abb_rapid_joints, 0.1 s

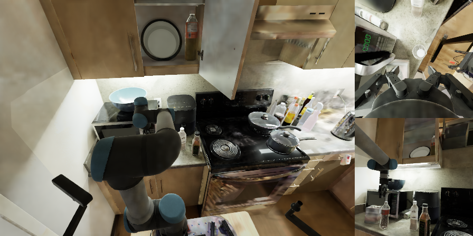R joints -182 -92 110 -108 -90 66, 464 115 238, 0 0 -100, -93 -37 0, 85. Camera -300 23 935, 80 -13 -58, -16 -99 0
MoveAbsJ [-182.3,-91.9,110.1,-108.4,-90.3,66.0], vmax, fine, tool0;
g_MoveTo 84.8;

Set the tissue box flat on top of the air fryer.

MoveAbsJ [-172.6,-83.5,110.7,-117.2,-89.8,77.7], vmax, fine, tool0;
g_MoveTo 85.0;
